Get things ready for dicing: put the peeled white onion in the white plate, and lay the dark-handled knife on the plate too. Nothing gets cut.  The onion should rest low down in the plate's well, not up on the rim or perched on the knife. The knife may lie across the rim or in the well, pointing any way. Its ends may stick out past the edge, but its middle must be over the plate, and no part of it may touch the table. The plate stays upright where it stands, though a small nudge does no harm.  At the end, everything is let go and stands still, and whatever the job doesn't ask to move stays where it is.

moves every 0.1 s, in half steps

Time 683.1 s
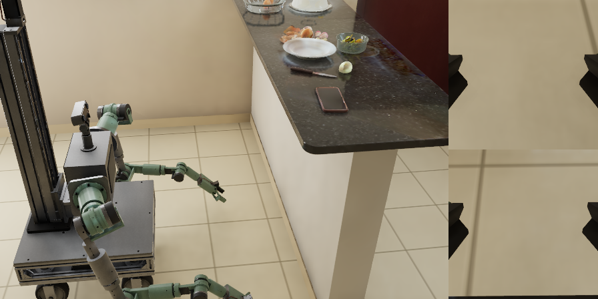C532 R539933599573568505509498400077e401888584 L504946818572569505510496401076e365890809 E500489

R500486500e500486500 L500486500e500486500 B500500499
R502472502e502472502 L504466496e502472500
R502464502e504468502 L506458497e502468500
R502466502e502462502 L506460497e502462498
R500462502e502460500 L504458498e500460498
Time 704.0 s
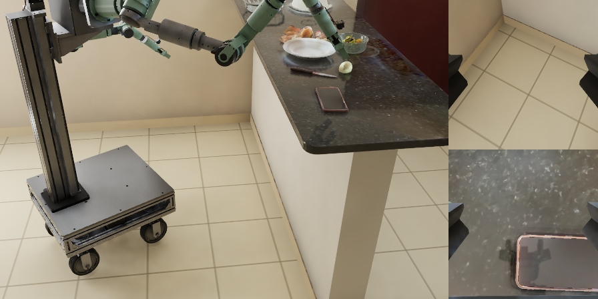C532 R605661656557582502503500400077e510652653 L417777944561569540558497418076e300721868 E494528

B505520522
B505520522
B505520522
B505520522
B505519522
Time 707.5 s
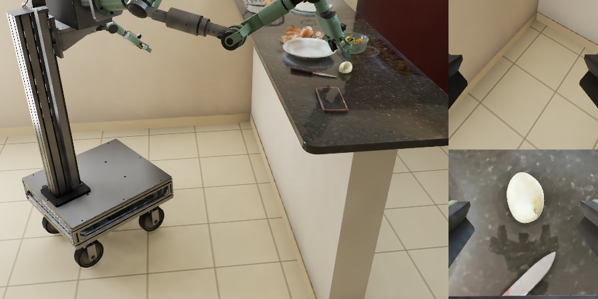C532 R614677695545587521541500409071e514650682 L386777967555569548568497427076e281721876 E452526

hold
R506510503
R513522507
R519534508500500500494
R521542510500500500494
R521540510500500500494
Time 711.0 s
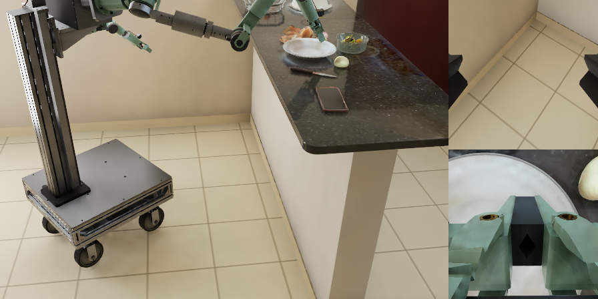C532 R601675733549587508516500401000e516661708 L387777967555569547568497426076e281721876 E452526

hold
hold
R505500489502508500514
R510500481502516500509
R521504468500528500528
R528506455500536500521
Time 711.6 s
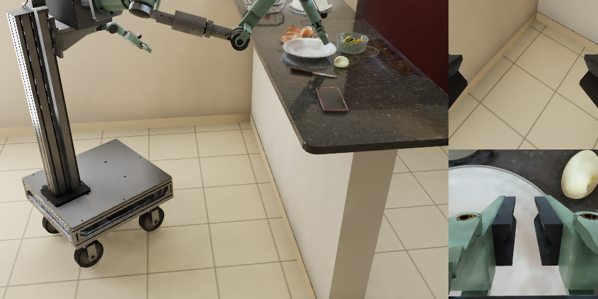C532 R604676727550587500500501400020e516660709 L387777967555569547568497426076e281721876 E452526

R530506451500538500536
R531506449500540500524
R526504457500534500529
R521502466500528498517
R516502476500520500516
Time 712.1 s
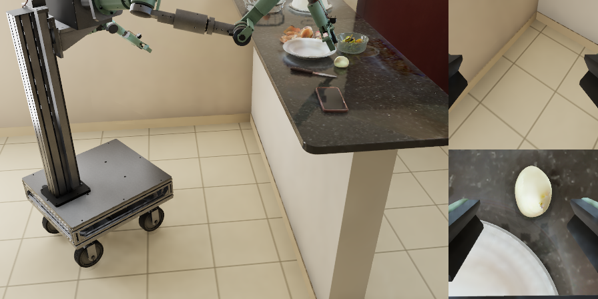C532 R611677716547587485468501405062e517657712 L387777967555569547568497426076e281721876 E452526

R511502485500512500508
R505498493500506500505
hold
hold
hold
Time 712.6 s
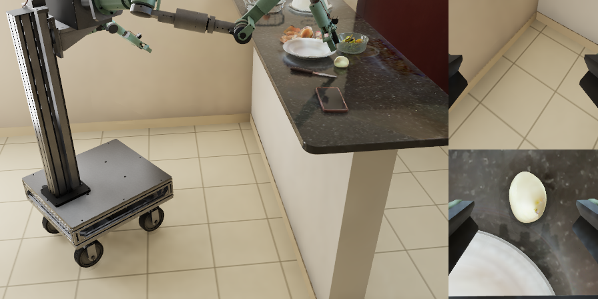C532 R612678715547587483465501406067e518655713 L387777967555569547568497426076e281721876 E452526

hold
R506512495
R513526493
R519538490
R521542490
R521542490498500500496
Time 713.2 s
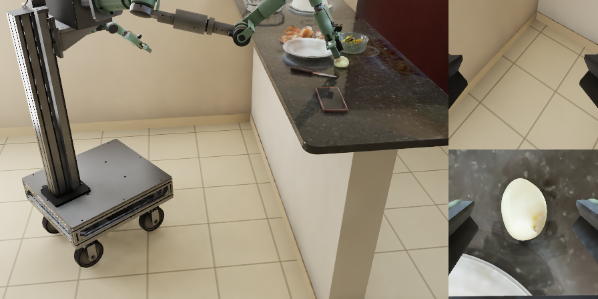C532 R617685712547586482464500407067e517657711 L387777967555569547568497426076e281721876 E452526

R521544490
R515532493500500500495
R512522495
R506510497500500500460
R500502500500500500460
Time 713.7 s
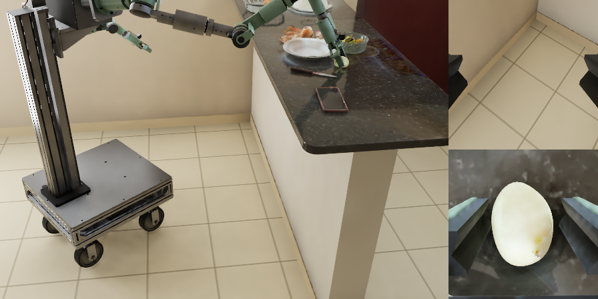C532 R620692710547586482464500407051e517659710 L387777967555569547568497426076e281721876 E452526

R500500500500500500460
R500500500500500500460
R500500500500500500460
R500500500500500500460
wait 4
R496482504
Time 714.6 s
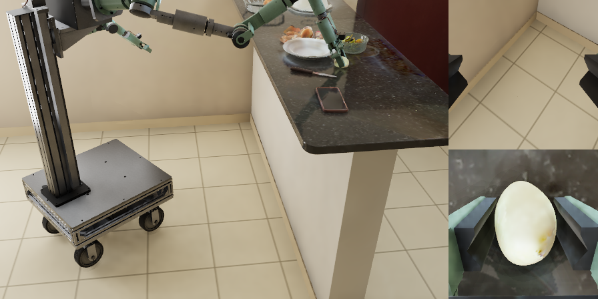C532 R620692710547586482464500407041e517658711 L387777967555569547568497426076e281721876 E452526

R495466509
R491438515500498500490
R486418519500496500490
R473428537502494498490
R461446554502492500490
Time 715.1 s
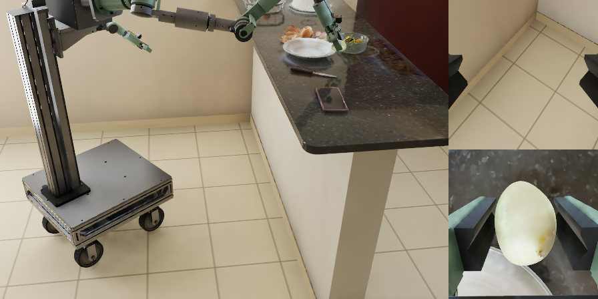C532 R615676717548586484467501406041e518654715 L387777967555569547568497426076e281721876 E452526

R446476571500490500490
R438500586500488500490
R438510586500488500490
R439510582500488500490
R450510567498490500490
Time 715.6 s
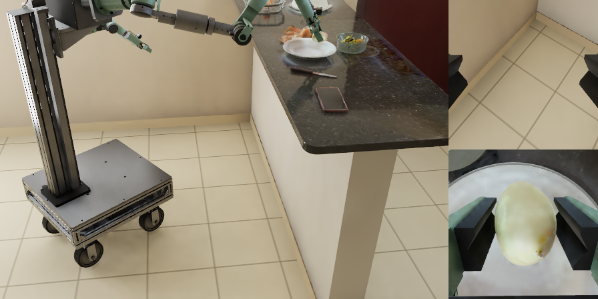C532 R599675738549586489478501403041e515661723 L387777967555569547568497426076e281721876 E452526

R461508554500494500490
R473504537500496500490
R482502524
R491500511
Re503498492
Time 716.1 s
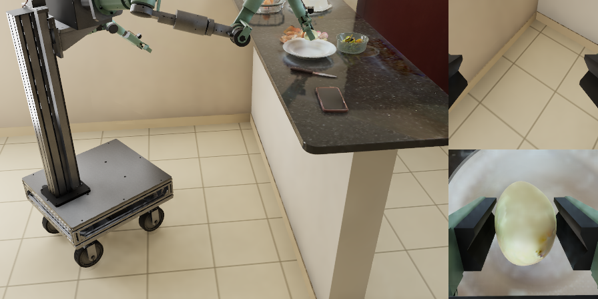C532 R594677746550586491480501402041e513664727 L387777967555569547568497426076e281721876 E452526

Re503496490
hold
hold
hold
R500512500
R498524502
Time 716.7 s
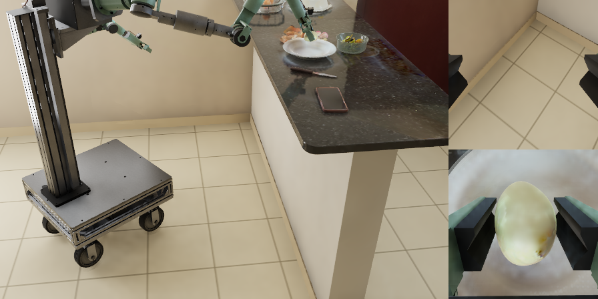C532 R594678745549586490480500402041e513665726 L387777967555569547568497426076e281721876 E452526

R498534500
R498540500
R498540500
R498540502
R498530502
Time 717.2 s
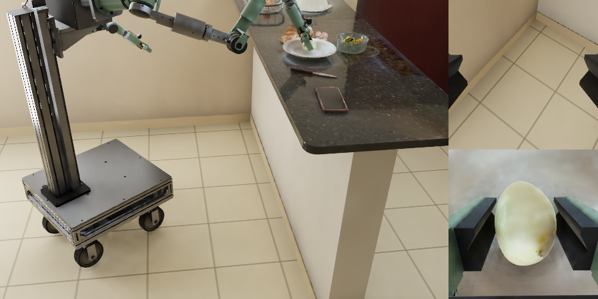C532 R593689746549586490480500402041e510672724 L387777967555569547568497426076e281721876 E452526

R498520500
R500508500500498500519
R500502500500498500519
R500500500500500500518
R500498500500500500508
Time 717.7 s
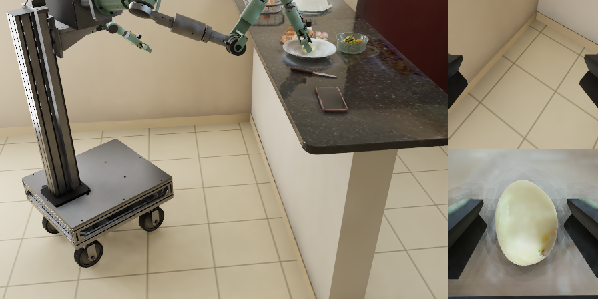C532 R593691746549586490480500402057e509673723 L387777967555569547568497426076e281721876 E452526

hold
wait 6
R500484496
R499466492500502502500
R498440482
R498420476502504500500
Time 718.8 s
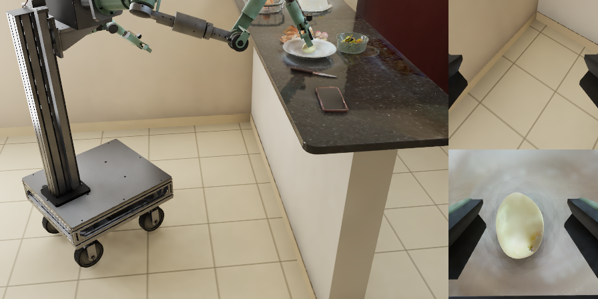C532 R593682744549587490480500402058e512668723 L387777967555569547568497426076e281721876 E452526

R494428458502506502500
R491442443500506502500
R489472419500510502500
R485498399502512504500
R482508389501512506500
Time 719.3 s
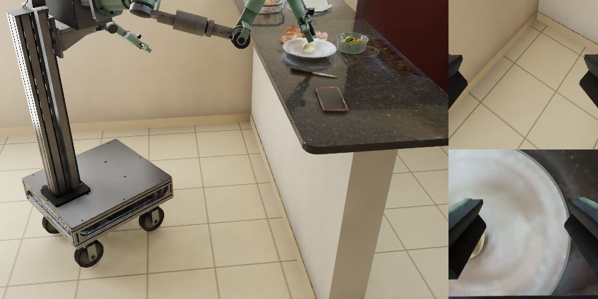C532 R590673724545588488472501404058e515662713 L386777967555569548568497427076e281721876 E452526

R482510389501512506500
R482512393500510504496
R483512399500510504500
R487510417500508504500
R490506433500506504500
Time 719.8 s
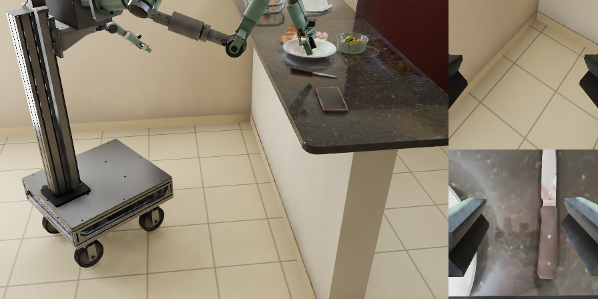C532 R586675699541590485464500407054e513664697 L386777967555569548568497427076e281721876 E452526

R492504455
R493504470500504500500
R497502484
R500500496
hold
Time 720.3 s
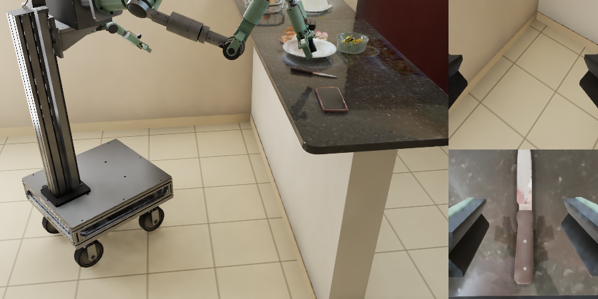C532 R585676693540590484462500408054e512664692 L386777967555569547568497427076e281721876 E452526

hold
R496514500502500504500
R494528503503500506500
R492540503503502508495
R492546503503502510495
R492546505503502510494
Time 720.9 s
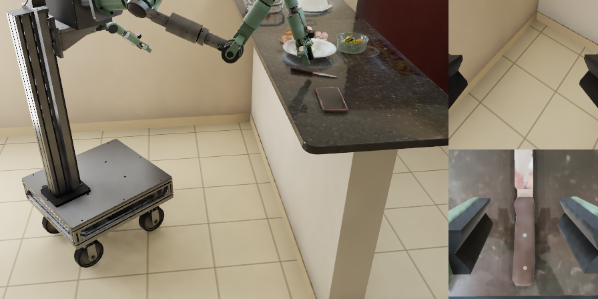C532 R583685694533593486461500408049e510667693 L386777967555569547568497427076e281721876 E452526

R490546505505502510500
R492534503503500508500
R496524500503500506500
R498512500502500502460
R500502500500500500460
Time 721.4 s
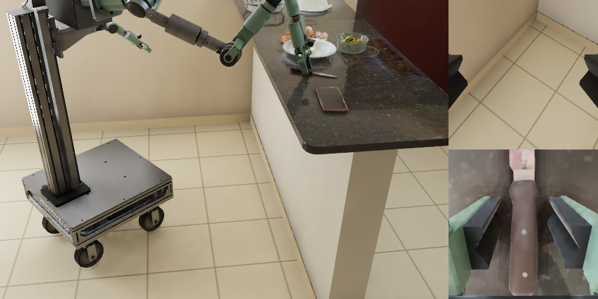C532 R581692694528595488460500408028e509670693 L386777967555569547568497427076e281721876 E452526

R500500500500500500466
R500498500500500500481
R500498500500500500481
R500500500500500500481
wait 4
R500482504
R501466506
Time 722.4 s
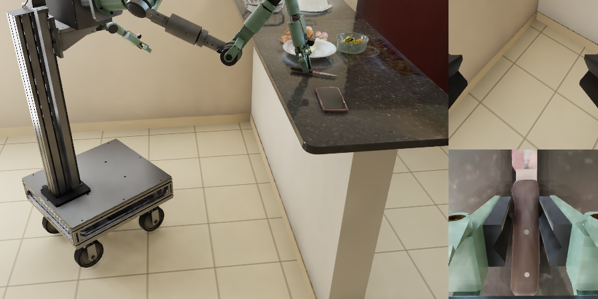C532 R582690695529595488460500408021e510668694 L386777967555569547568497427076e281721876 E452526

R501442510500496500490
R501424516
R505432534500492500490
R505448550500486498490
R507474576500480498490
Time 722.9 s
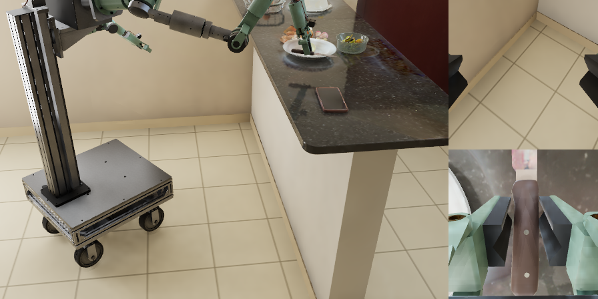C532 R582675703530595490468500405021e515658699 L387777967555569547568497426076e281721876 E452526

R509494598500474500490
R507500602500474500490
R507502598500476500490
R506502582502480500490
R504502566502482500490
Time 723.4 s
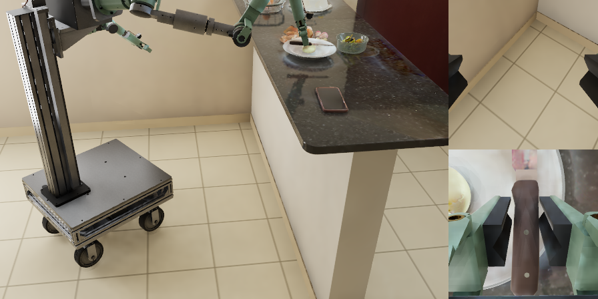C532 R584676727531595497490500401021e517658712 L387777967555569547568497426076e281721876 E452526

R502502544500488500490
R501500530500494500490
R501500514
hold
hold
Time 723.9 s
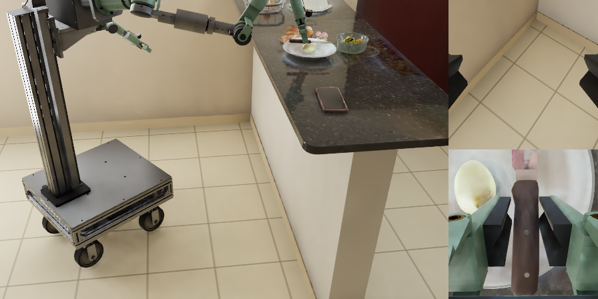C532 R584676733531595498494500400021e517658715 L386777967555569547568497427076e281721876 E452526

hold
R500510500
R500522502
R500532502500498500490
R500536502
R500528502
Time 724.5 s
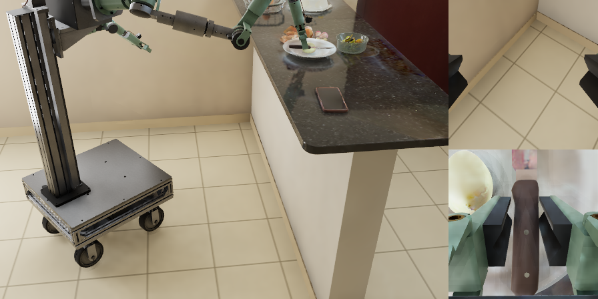C532 R584683734531595499496500400021e515662714 L386777967555569547568497427076e281721876 E452526

R500520502
R500510500498500500520
R500502500498500500520
R500500500500500500518
R500500500500500500505
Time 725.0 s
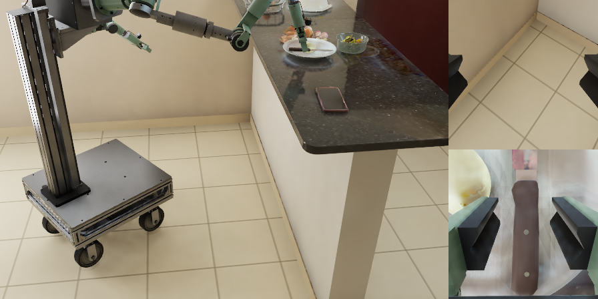C532 R584685734531595498496499400038e515664714 L386777967555569547568497427076e281721876 E452526

hold
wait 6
R500482500502500498500
R500464500
R500454500499500494500
R502450500501500492500
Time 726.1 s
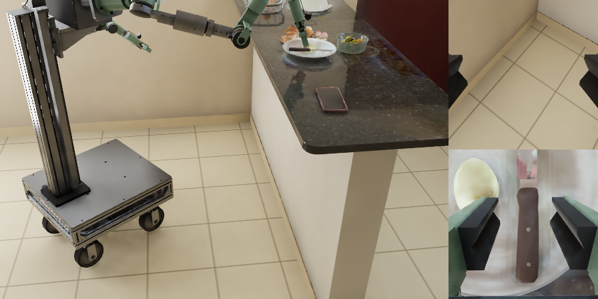C532 R585678734534594499496500400038e516661715 L386777967555569547568497427076e281721876 E452526

R502458500501496490510
R502464500501494488510
R502458500500492482527
R502448500500490474522
R500460498500492480523
